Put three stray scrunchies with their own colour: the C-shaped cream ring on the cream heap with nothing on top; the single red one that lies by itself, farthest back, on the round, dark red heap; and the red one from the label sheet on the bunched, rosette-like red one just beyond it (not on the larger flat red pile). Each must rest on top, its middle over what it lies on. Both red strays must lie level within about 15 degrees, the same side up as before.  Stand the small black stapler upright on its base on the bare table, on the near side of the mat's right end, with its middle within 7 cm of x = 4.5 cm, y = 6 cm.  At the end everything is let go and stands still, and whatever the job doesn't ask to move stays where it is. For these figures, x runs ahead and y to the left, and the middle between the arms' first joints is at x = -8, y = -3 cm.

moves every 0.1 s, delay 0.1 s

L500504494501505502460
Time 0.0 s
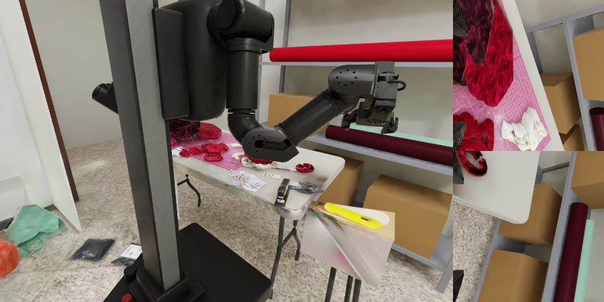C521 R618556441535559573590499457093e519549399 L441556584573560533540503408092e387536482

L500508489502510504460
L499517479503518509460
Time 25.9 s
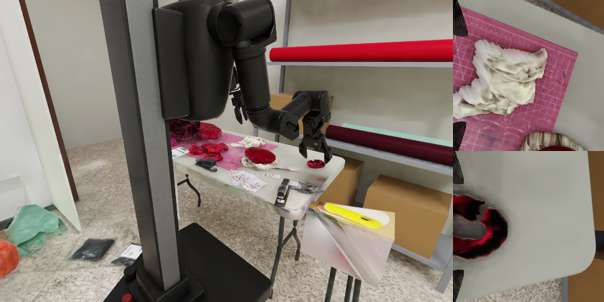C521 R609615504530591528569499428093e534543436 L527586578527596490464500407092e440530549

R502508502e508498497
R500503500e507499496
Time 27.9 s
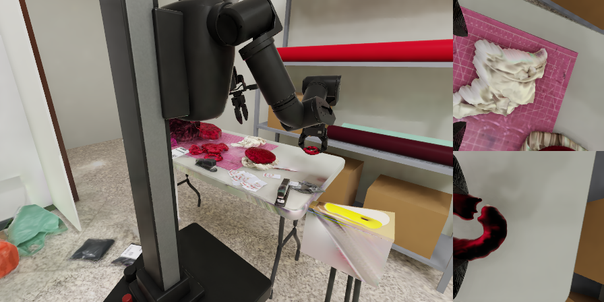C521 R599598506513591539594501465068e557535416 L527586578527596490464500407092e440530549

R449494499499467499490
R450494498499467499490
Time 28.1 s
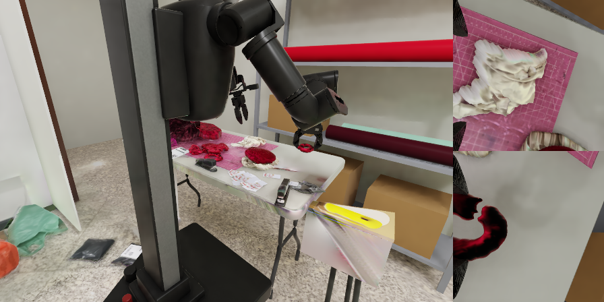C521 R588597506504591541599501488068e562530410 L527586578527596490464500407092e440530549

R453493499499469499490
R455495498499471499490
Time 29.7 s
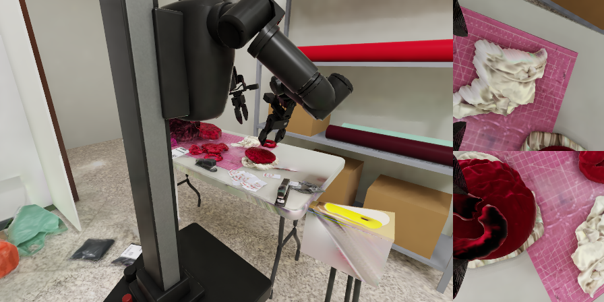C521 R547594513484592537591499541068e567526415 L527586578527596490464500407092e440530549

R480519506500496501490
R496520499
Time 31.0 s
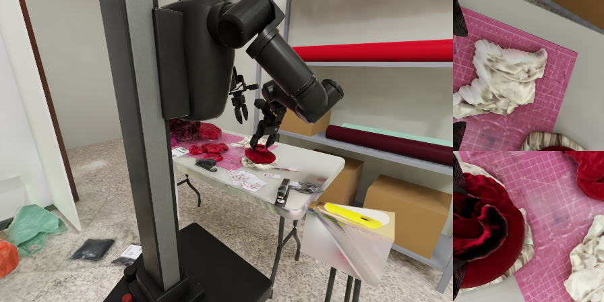C521 R540602515482592536589500545083e564529417 L527586578527596490464500407092e440530549

R501499500500500500509
R501490500
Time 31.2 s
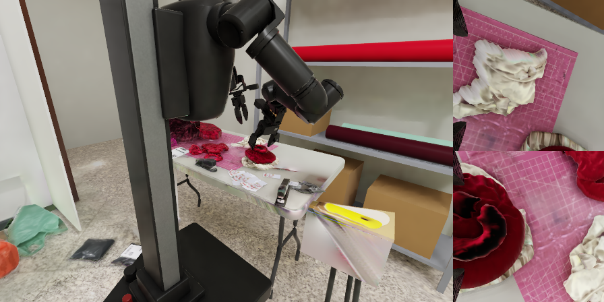C521 R540601515482592536589500545092e564529418 L527586578527596490464500407092e440530549

R501480500
R504472496
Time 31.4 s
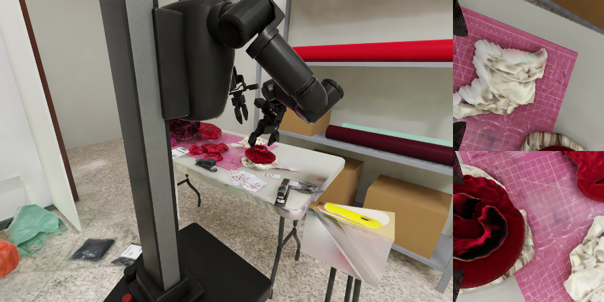C521 R540598515482592535590500545092e564528418 L527586578527596490464500407092e440530549

R508469491
R515470481e516482483
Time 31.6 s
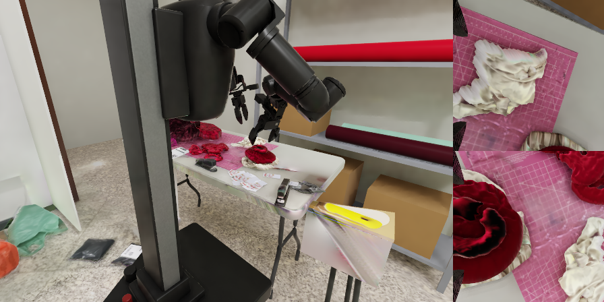C521 R541592513482592535589500545092e566526416 L527586578527596490464500407092e440530549

R518471476e517479476
R519479480
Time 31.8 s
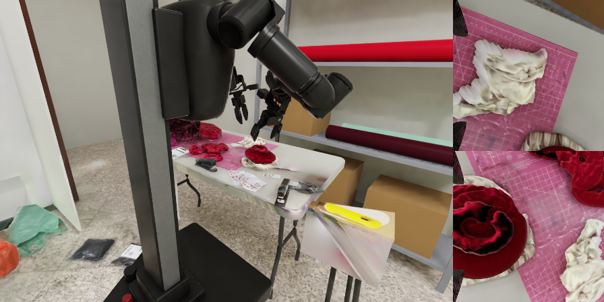C521 R544587508482592536589500545092e569523413 L527586578527596490464500407092e440530549

R512485486
R504493493
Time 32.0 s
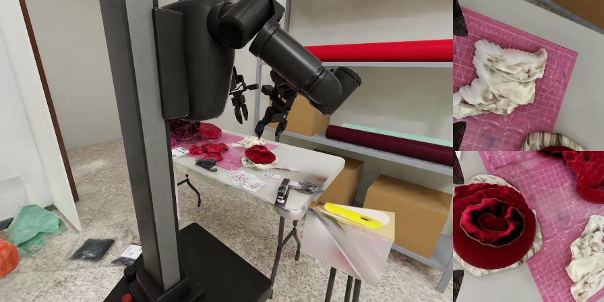C521 R547584505482592536589500545092e571520409 L527586578527596490464500407092e440530549

R502498498
hold
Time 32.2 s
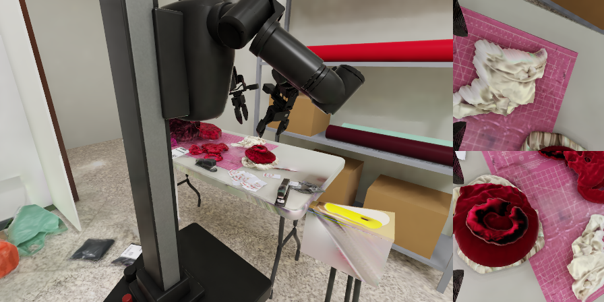C521 R547583505482592536590500545092e571520408 L527586578527596490464500407092e440530549

hold
hold
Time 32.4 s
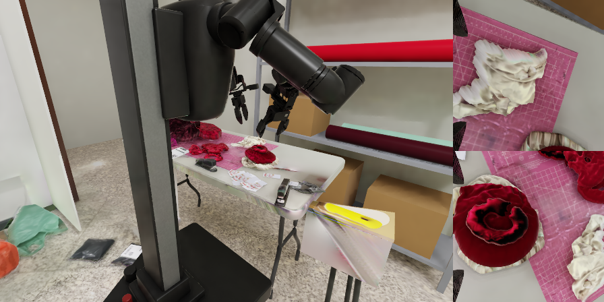C521 R547583505482592536590500545092e571520408 L527586578527596490464500407092e440530549

hold
hold
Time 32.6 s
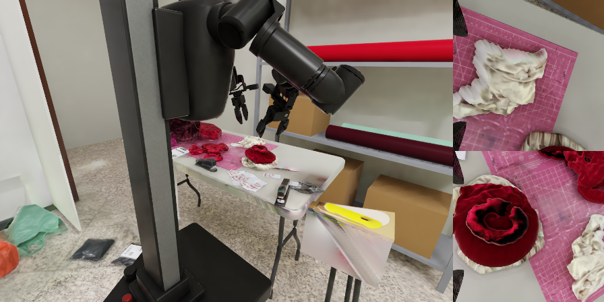C521 R547583505482592536590500545092e571520408 L527586578527596490464500407092e440530549

hold
hold
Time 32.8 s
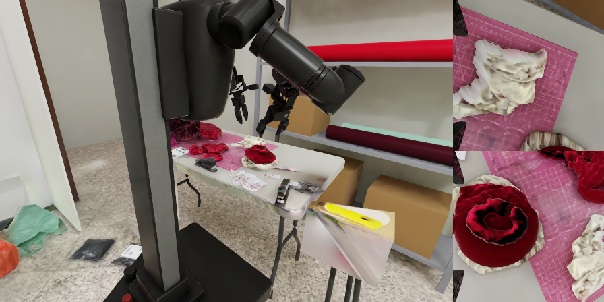C521 R547583505482592536590500545092e571520408 L527586578527596490464500407092e440530549

hold
hold
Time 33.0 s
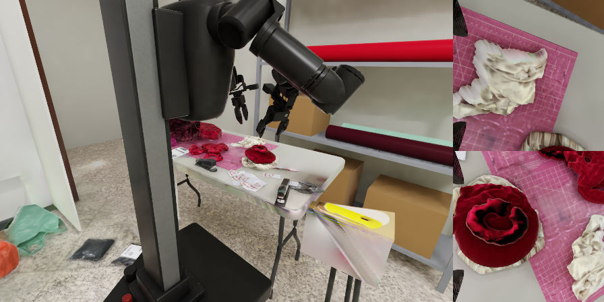C521 R547583505482592536590500545092e571520408 L527586578527596490464500407092e440530549

hold
hold
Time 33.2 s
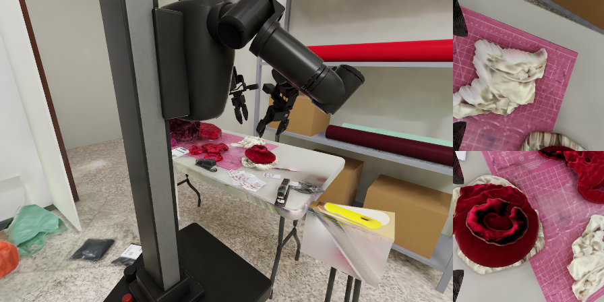C521 R547583505482592536590500545092e571520408 L527586578527596490464500407092e440530549

hold
hold
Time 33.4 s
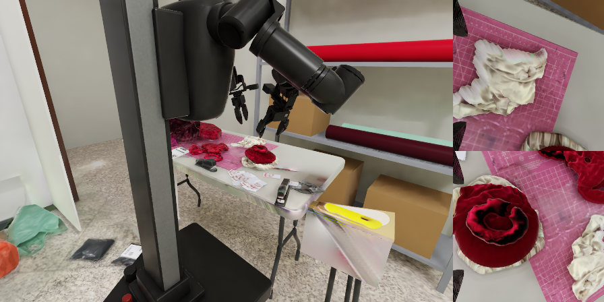C521 R547583505482592536590500545092e571520408 L527586578527596490464500407092e440530549

done
